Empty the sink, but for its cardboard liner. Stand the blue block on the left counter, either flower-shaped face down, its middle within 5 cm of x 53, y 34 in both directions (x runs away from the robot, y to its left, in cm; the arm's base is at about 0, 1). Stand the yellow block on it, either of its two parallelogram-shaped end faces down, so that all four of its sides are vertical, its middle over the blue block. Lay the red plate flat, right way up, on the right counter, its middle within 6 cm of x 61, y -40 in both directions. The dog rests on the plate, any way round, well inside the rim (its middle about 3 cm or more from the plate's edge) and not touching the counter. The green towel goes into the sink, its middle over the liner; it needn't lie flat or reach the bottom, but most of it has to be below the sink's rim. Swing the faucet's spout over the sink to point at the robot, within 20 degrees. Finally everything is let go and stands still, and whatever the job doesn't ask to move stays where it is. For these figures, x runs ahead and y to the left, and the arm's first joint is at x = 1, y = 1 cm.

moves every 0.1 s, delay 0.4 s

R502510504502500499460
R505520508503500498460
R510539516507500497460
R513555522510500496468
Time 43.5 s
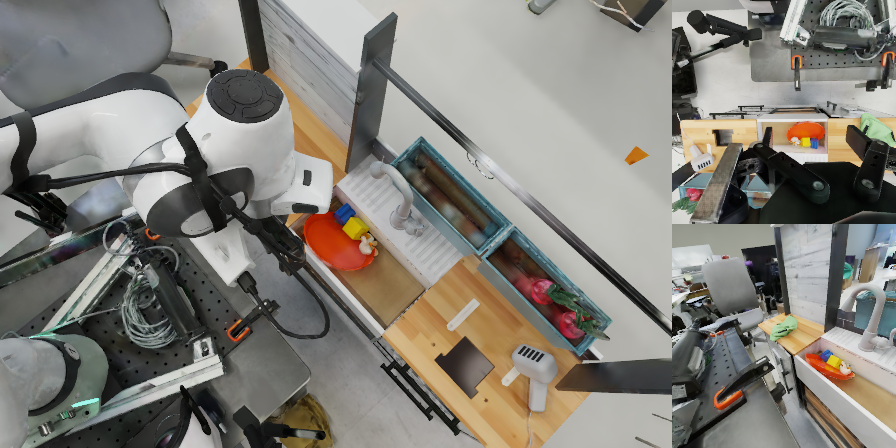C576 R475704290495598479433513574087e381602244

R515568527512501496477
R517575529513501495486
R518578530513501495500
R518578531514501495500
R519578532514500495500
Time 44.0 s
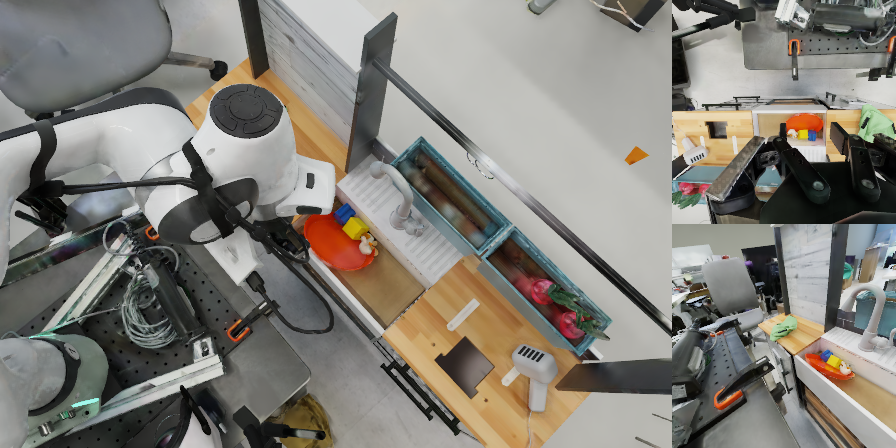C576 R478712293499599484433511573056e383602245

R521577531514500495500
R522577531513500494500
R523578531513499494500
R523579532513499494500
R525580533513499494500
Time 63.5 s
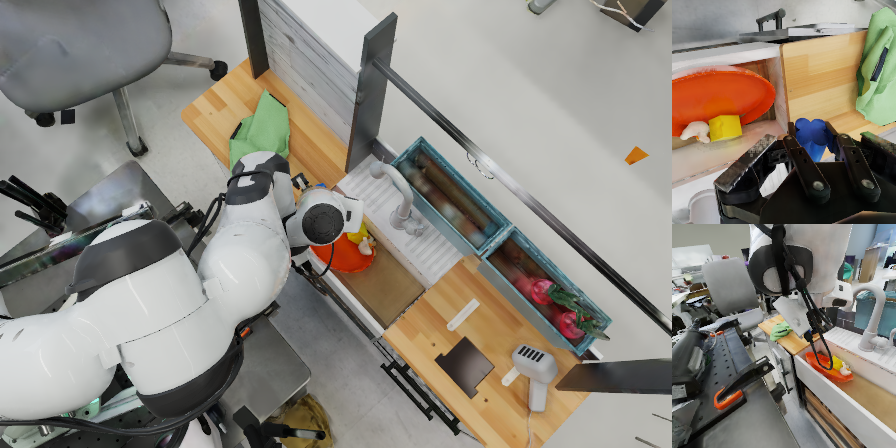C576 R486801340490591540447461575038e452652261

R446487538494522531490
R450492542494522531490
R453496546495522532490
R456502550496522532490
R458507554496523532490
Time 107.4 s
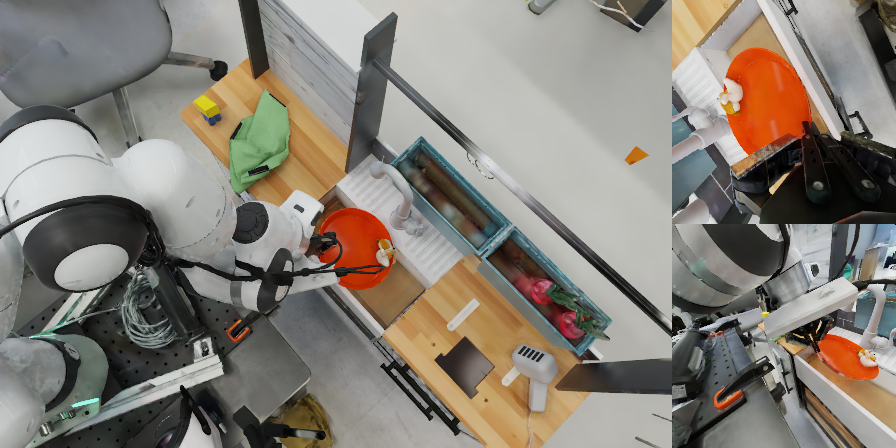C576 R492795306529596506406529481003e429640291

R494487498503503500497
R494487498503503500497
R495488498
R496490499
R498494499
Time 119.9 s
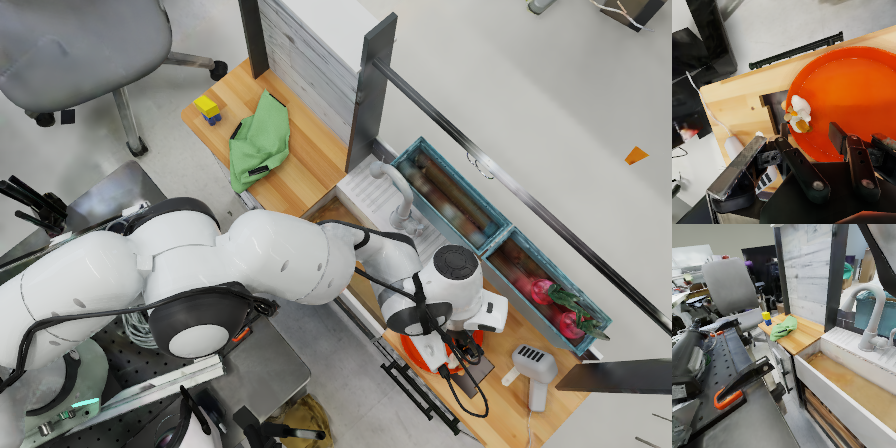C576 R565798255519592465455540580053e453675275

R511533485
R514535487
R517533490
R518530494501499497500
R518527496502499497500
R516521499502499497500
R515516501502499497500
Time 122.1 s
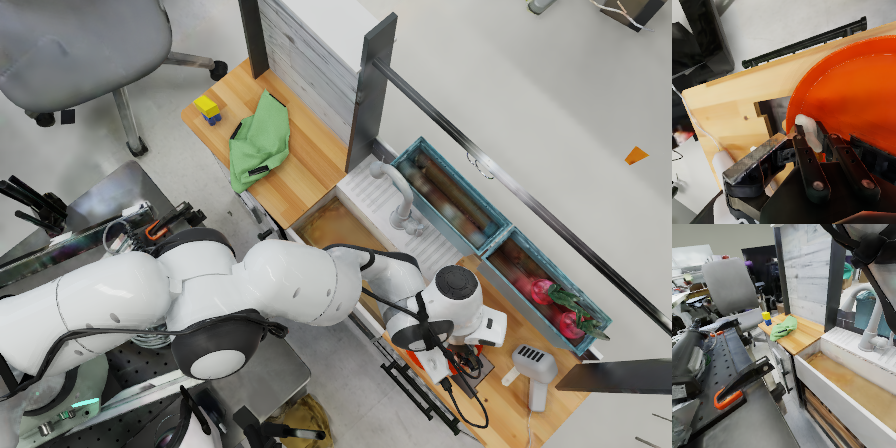C576 R569812249520591465455540580020e456689269

R497489500
R496479502
R493475507
R488474512
R486480512
R485487510
R487492505
R489495501
R491495499
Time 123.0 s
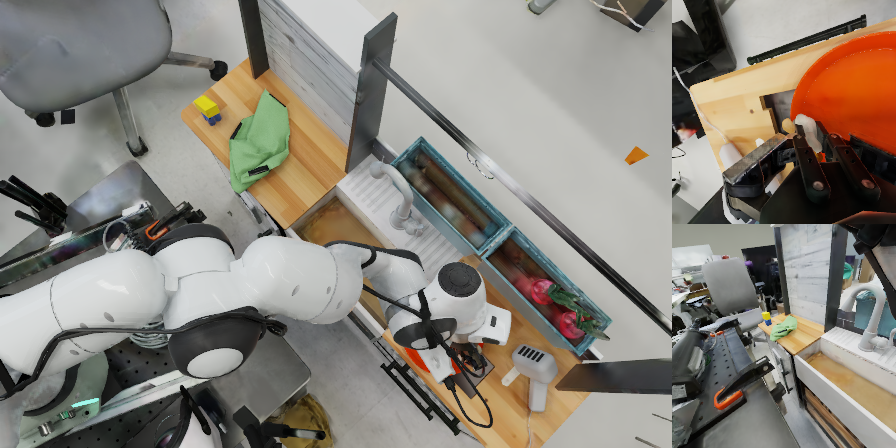C576 R570808251521591465455541580020e456686270

R492495499
R492495500
R493496500
R495498500
R498500498
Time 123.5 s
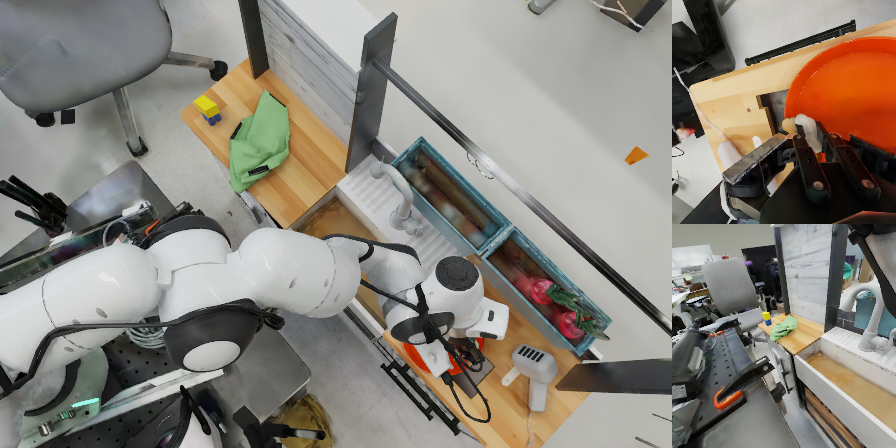C576 R568806253521592465454540579019e455683272

R500501498
R502501497
R503501498
R503501499
R503501499
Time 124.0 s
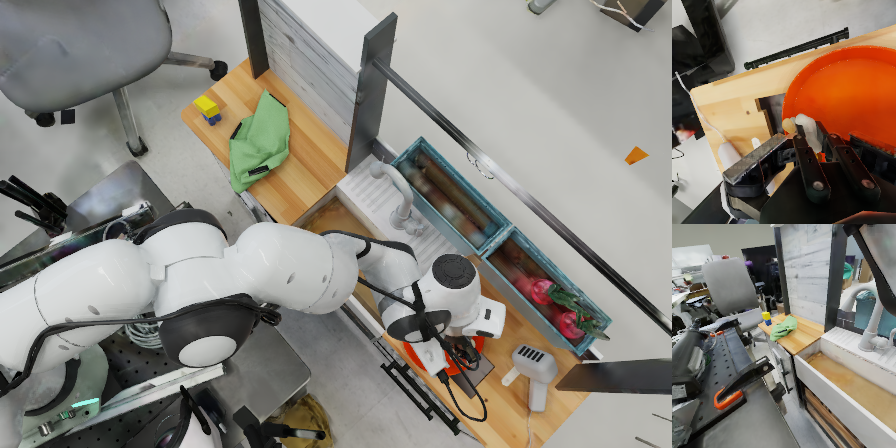C576 R566805253520592465455540580019e455680273

R503501500
R503501500
R502501500
R502501500
R502502500
R502502500
R502502500
R502502500
R502502500
R502501500
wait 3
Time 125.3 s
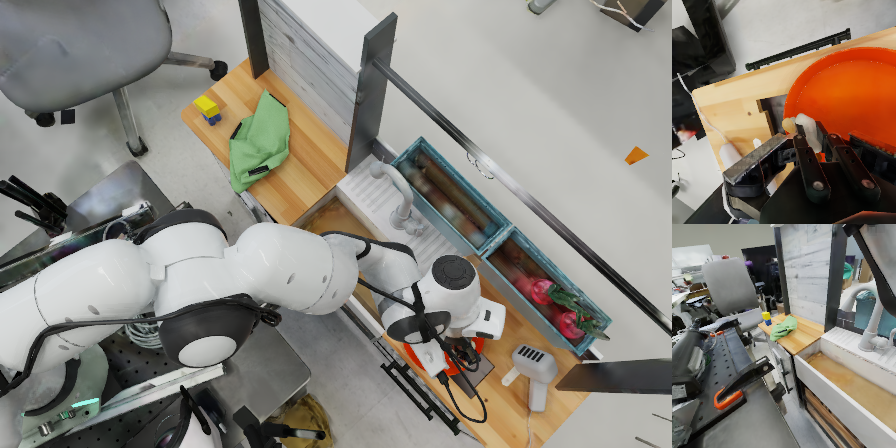C576 R566805253520592465455540580019e455680273

hold
hold
R495502507
R490503515
R485506525
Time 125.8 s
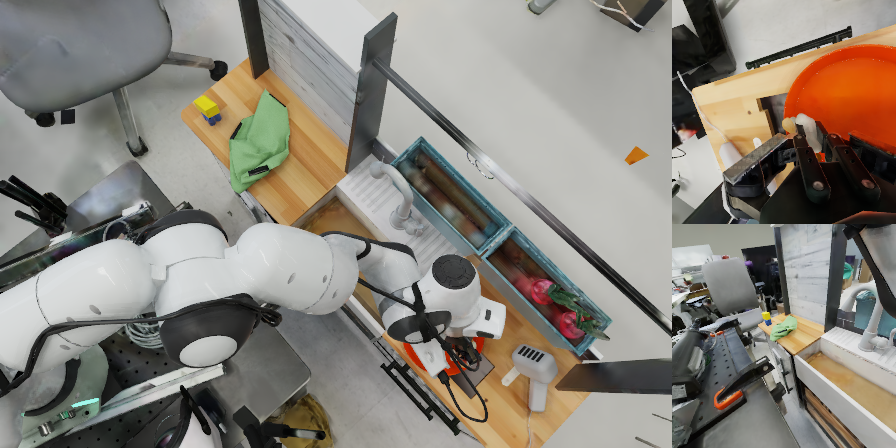C576 R566805253520591465455541579019e455681273

R480508532
R479513528
R481516521
R486517510
R490516502
R494511499
R496506500
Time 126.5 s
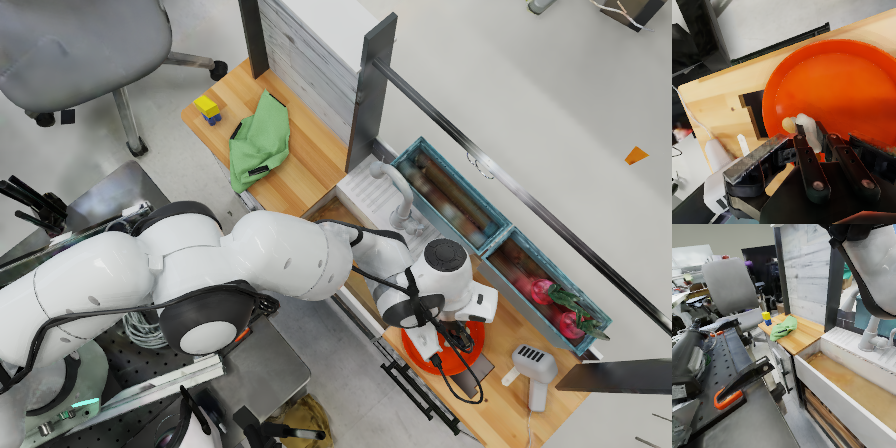C576 R563808261520591465455540580019e453682276

R498501501500500500540
R499499501500500500540
R499499501500500500539
R498500502500500500531
R497501503501500500522
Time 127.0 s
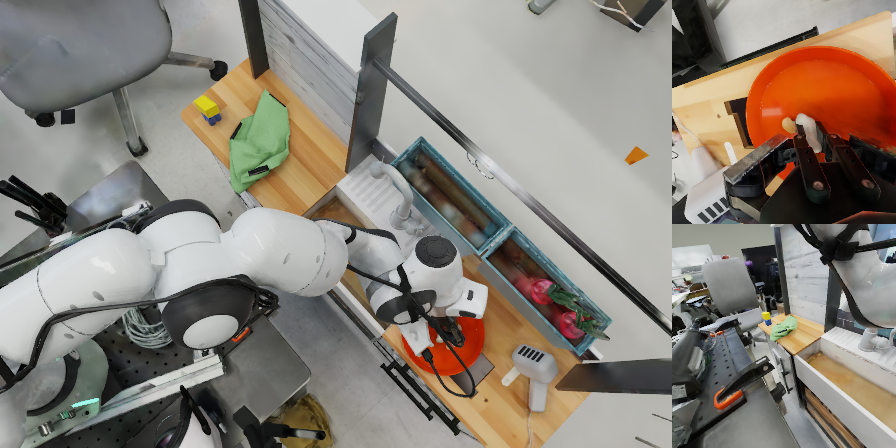C576 R560813262520591464455541579019e453684278

R496502503501500501513
R495503503501500501505
R495503503
R495503503
R495503503
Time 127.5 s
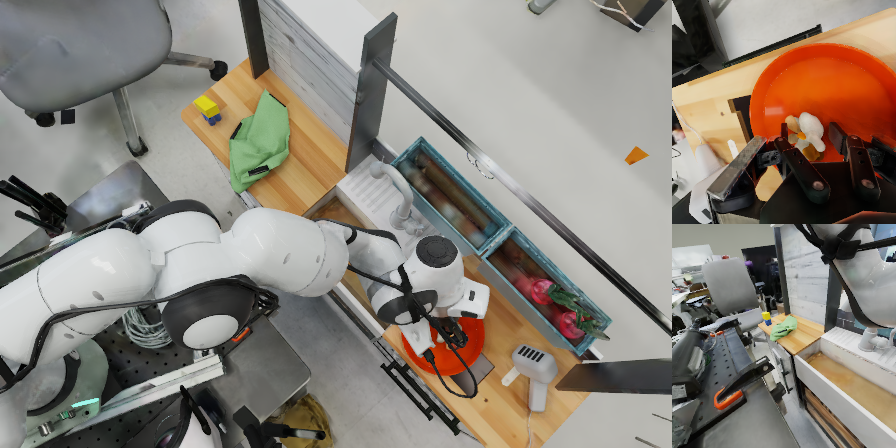C576 R561812262521591464455542579056e453684278

R495503503
R495503503
R495503503
R495503503
R495503503
R495503503
R495503503
R495503503
R495503503
R495503503
R495503503
R495503503
R493492507
R490480511
R483463519
R477447524
R464442530501499502481
R451444532501497503481
R434456536502494505484
R422467540503491506494
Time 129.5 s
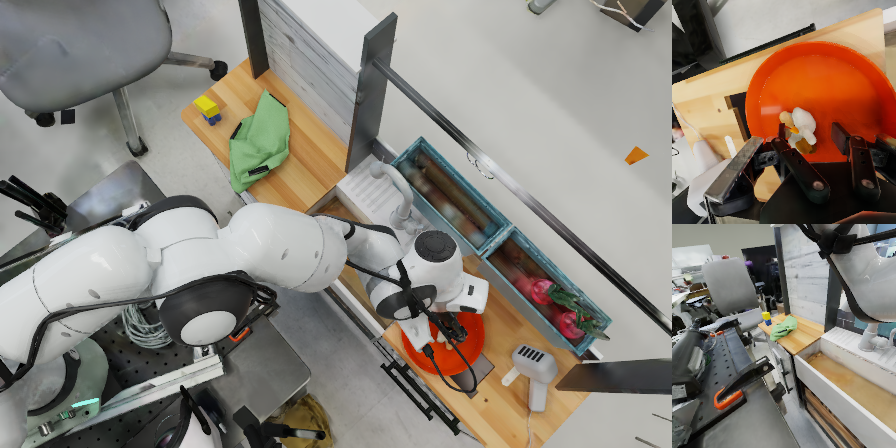C576 R560809266521591465455541579059e452681280

R414476543505488507500
R411479544506487508500
R412480544506486508500
R414478544506485509500
R418479546506484508500
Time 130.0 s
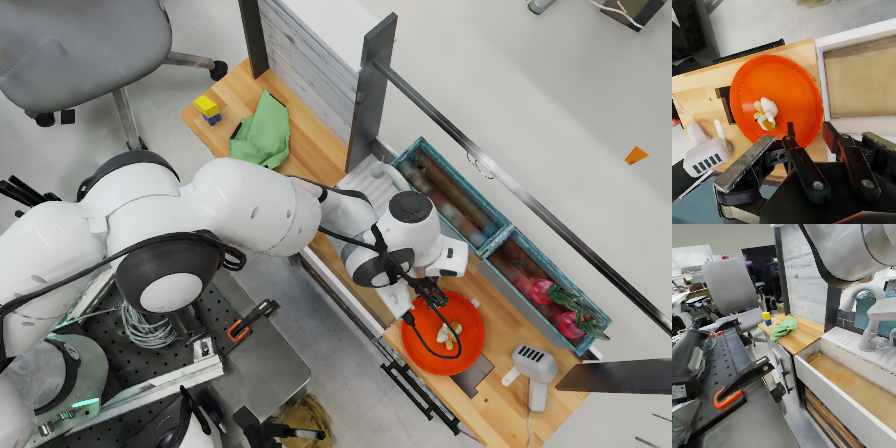C576 R546796282521593469448537577040e443662288

R421481547506484508500
R425484550506484508500
R429487551506484508500
R435491554506484507500
R440494555506484507500
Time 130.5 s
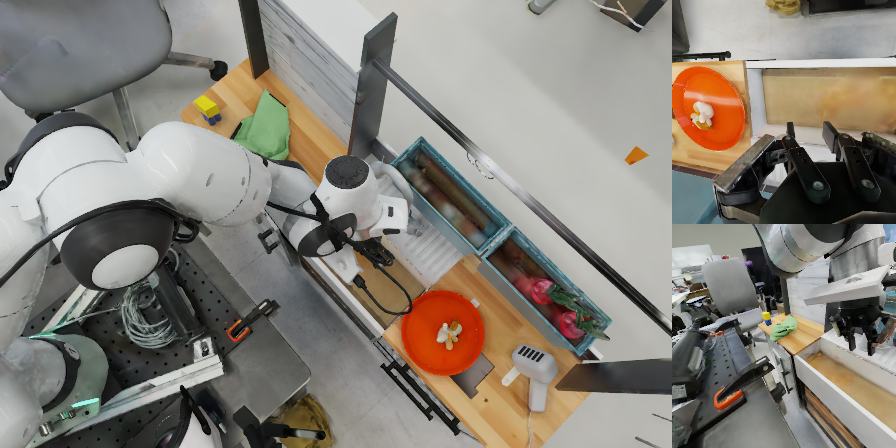C576 R517794304516596479432527569040e433647292

R445499558505484507500
R450503560505485506500
R455506561505485506500
R461509564505485506500
R470511558504487505500
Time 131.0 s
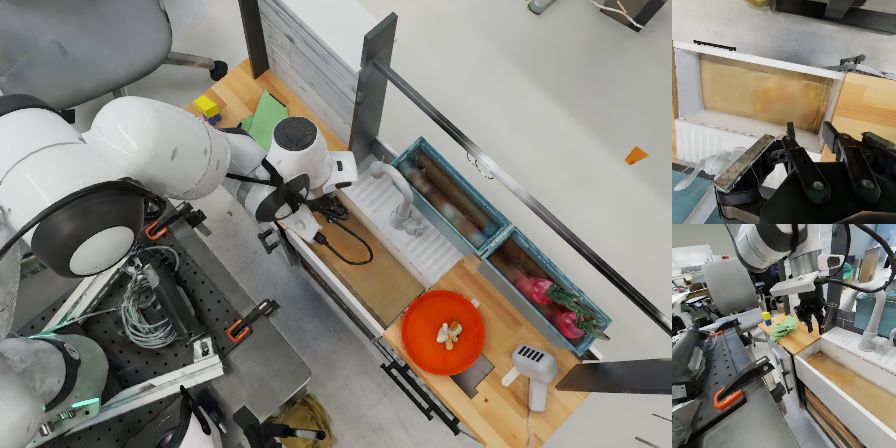C576 R491794329510599490418514556040e425640294

R477514550503488505500
R485513535501491504500
R491511525500493503500
R498508512499495502500
R502505504498497502500
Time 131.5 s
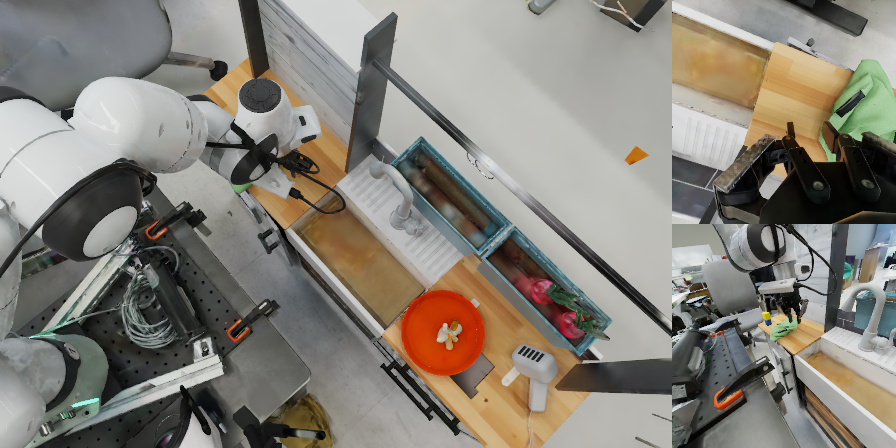C576 R472796354503600499409503542040e423642298

R504503498497498501500
R505501496497498501500
R504501496498498501500
R504501495
R504501496
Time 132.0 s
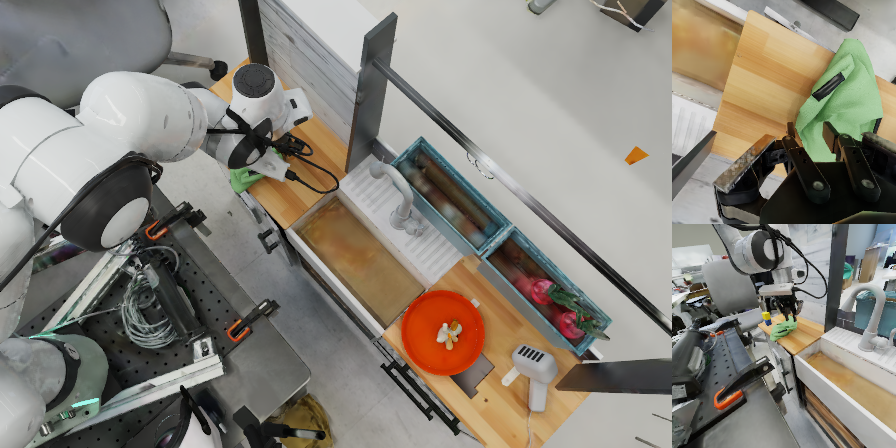C576 R467799364501600502407500536040e423646301

R504501496
R503500498
hold
hold
hold
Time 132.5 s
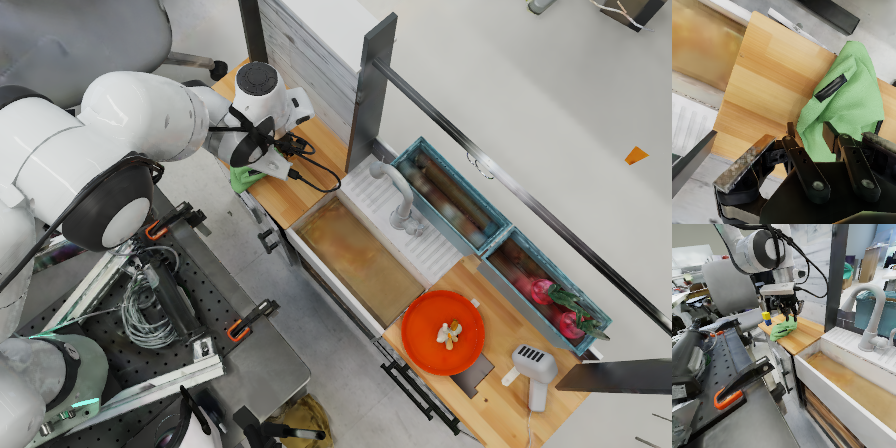C576 R468799363500600500406500535040e424646301

hold
hold
R498510500
R497520501
R497531501
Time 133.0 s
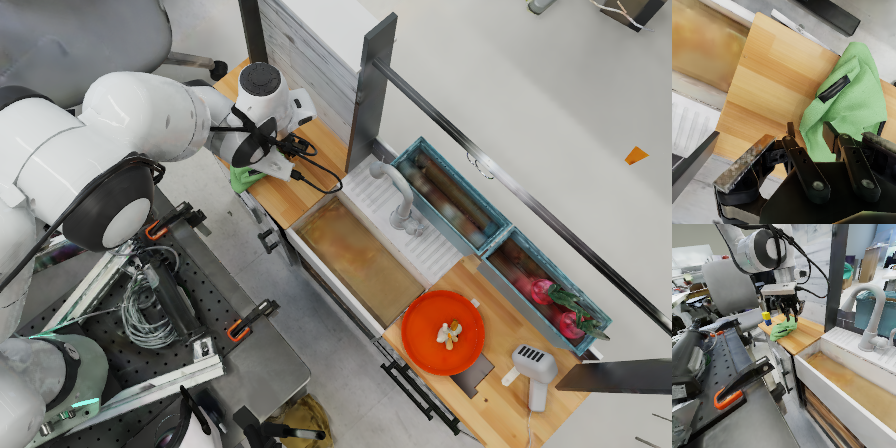C576 R469799363500600500406500535040e424647301

R499539502
R501537504
R503533505
R504525506
R505520506
R505512506502501498500
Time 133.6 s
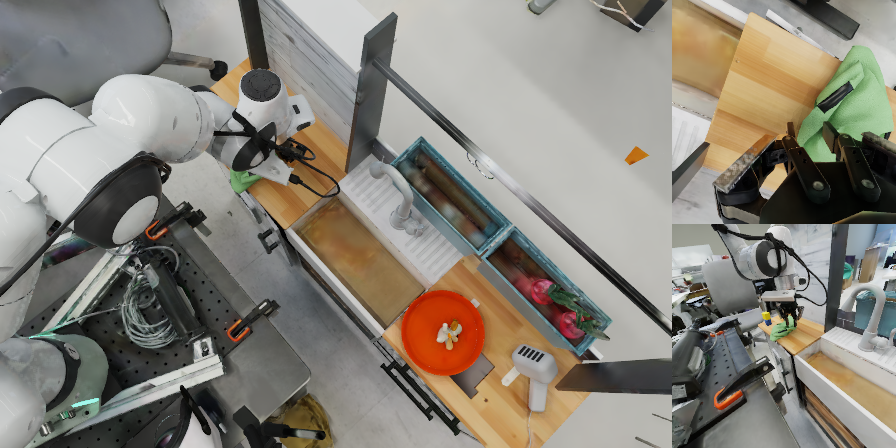C576 R467806361498600498406499534040e425651303

R504509505
R503508504
R503508503
R502508503501501498460
R502508503501501498460
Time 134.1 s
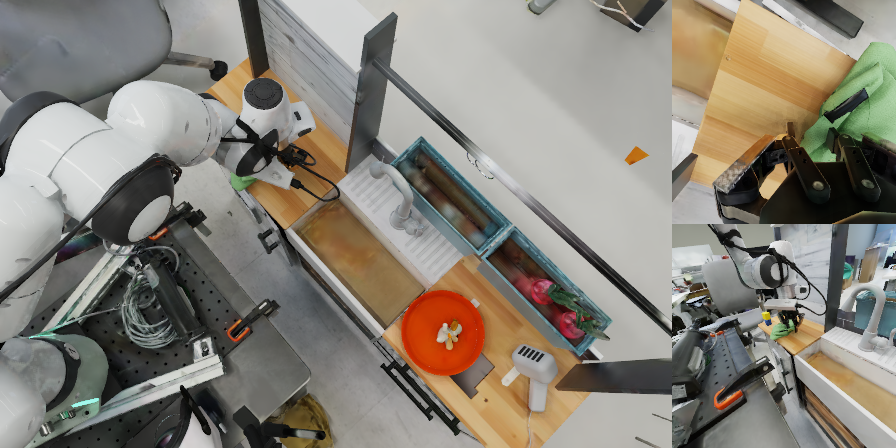C576 R467813362498600499406499534040e426657305

R502508502501501498464
R503509500501501498473
R503508500501501498474
R503508499501501499474
R503507499501501499474
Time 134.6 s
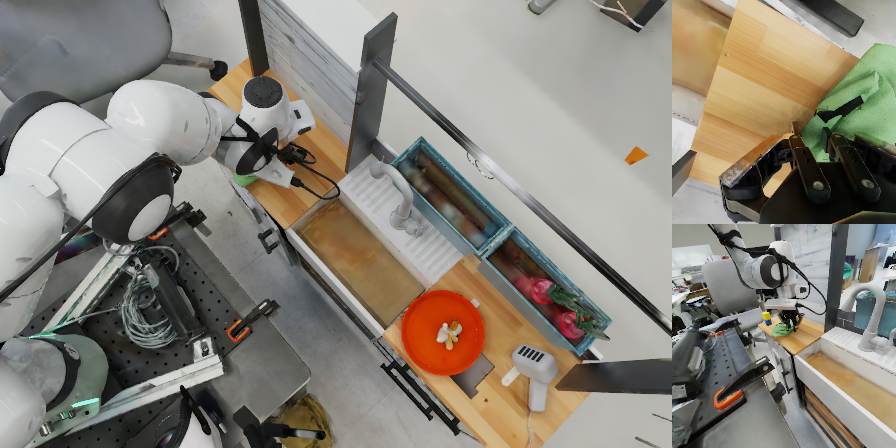C576 R467813363499600499406499534026e426658305

R503507499
R503507499
R503507499
R503507499
R502496499
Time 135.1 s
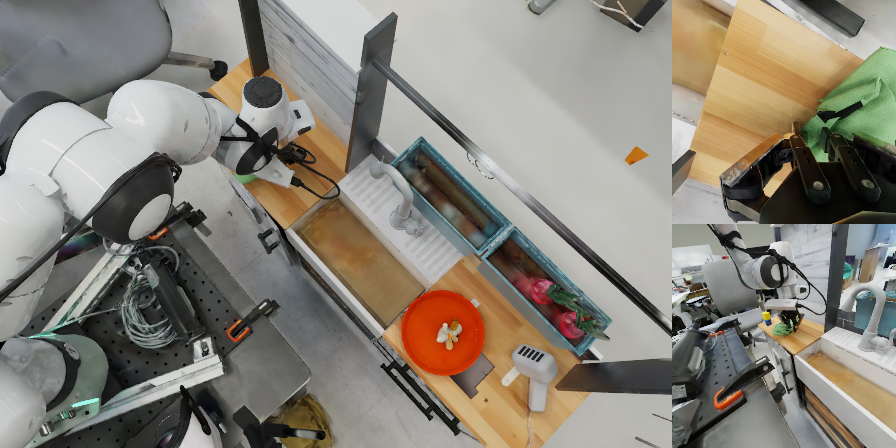C576 R467813363499600499406499534025e426658305

R502485499
R502466499
R502447498
R502432492501498499490
R501423483500494500476
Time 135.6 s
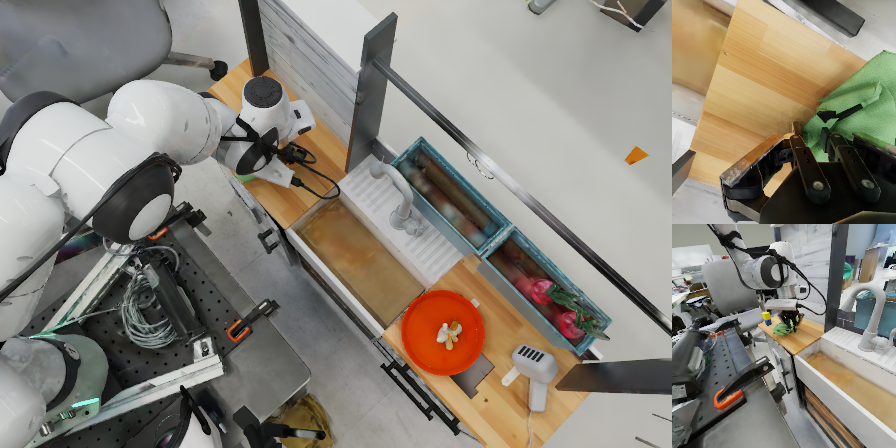C576 R467813363499600499406499534025e426657305

R502421471499487501476
R504423461498482501476
R505431457499479501490
R504438456499478501490
R500451462499481501490
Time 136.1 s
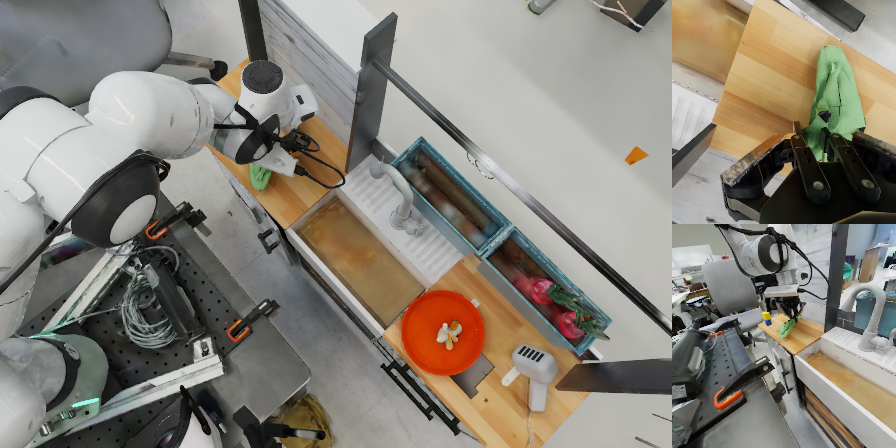C576 R471799365501600501405501531023e424648301

R497461469499485500490
R493474478499490500490
R490483485499493500490
R490488489499495500490
R491490490499497500490
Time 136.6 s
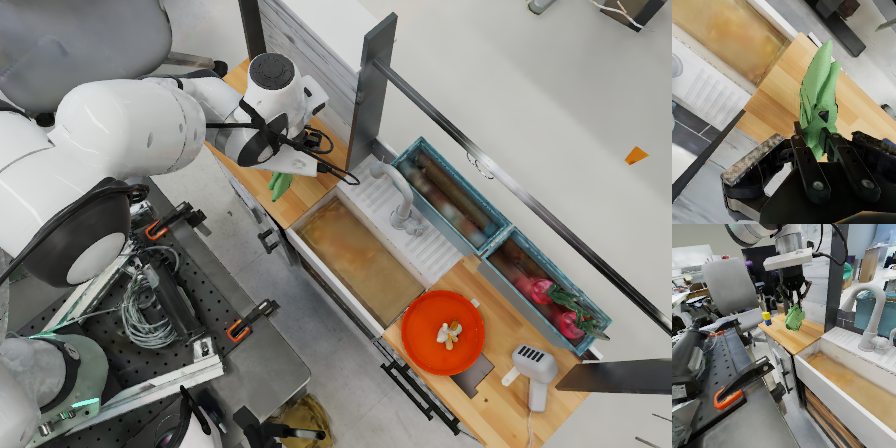C576 R477779355500600501401500510023e423633290

R493490490
R495490490
R496490491
R497492494
R498495497
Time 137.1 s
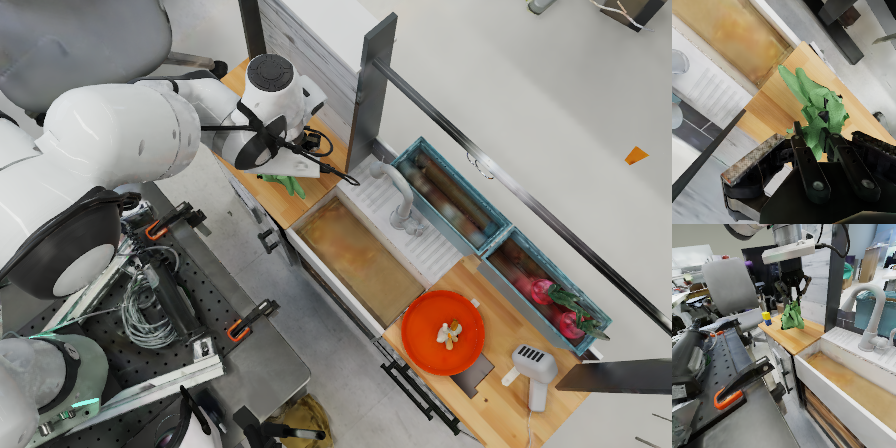C576 R476776353500600501400500504023e422630287

R498498499
hold
R500503502
R501503502
R502502502
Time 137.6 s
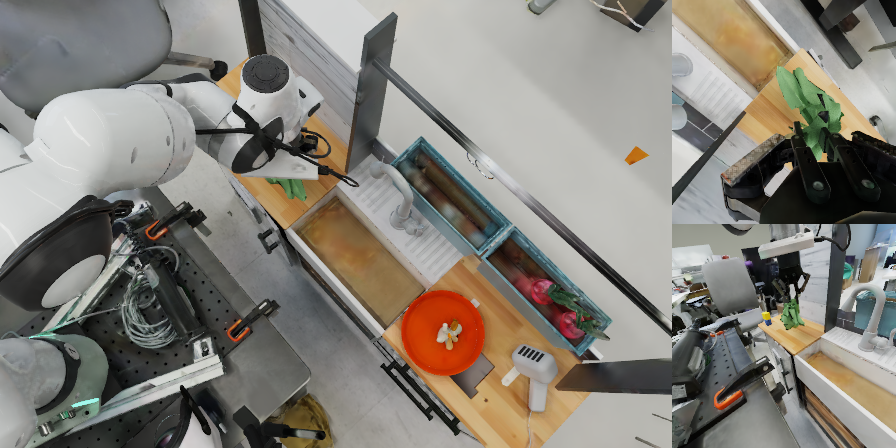C576 R475773350500600500400500502023e422627284

R502502502
R502502502
R502502502
R502502502
R502502502
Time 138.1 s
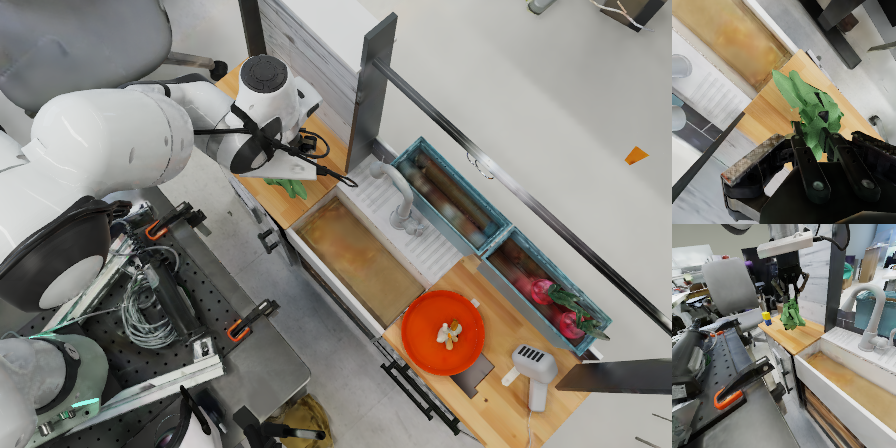C576 R474772350500600500400500503023e421627284

R502502502
R502502502
R502502502
R502501502
R502501502
R501500502
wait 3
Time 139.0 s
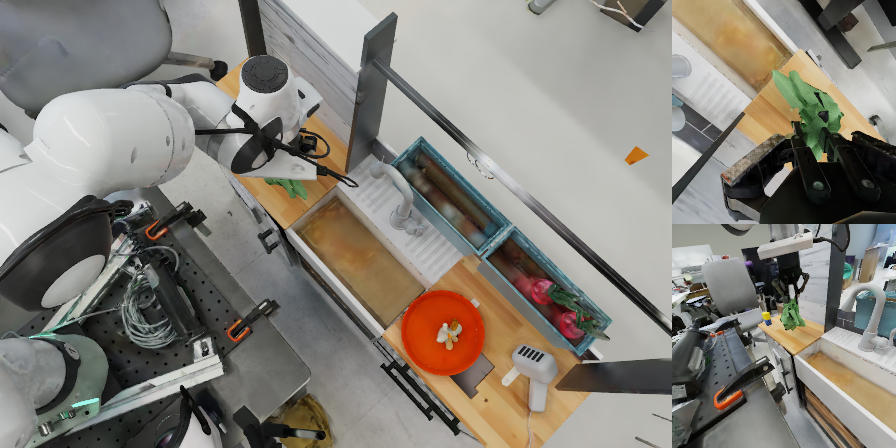C576 R474773350500600500400500503023e422627284

hold
R507500491500495500490
R515500482500491500490
R529500467500483500490
R540500454500477500490
R546500446501473501490
R546500444501471501490
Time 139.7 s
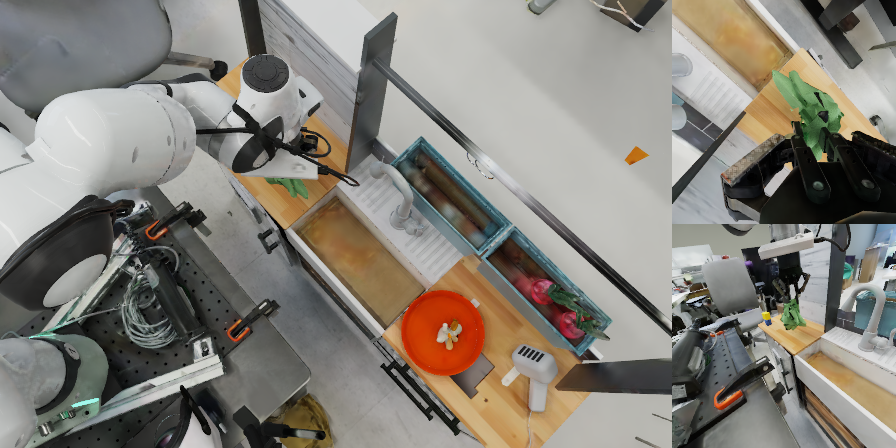C576 R475773350500600500400500502023e422627284

R544500445501470501490
R543500448501470501490
R542503451501470501490
R543505453501470502490
R539518458501473502490
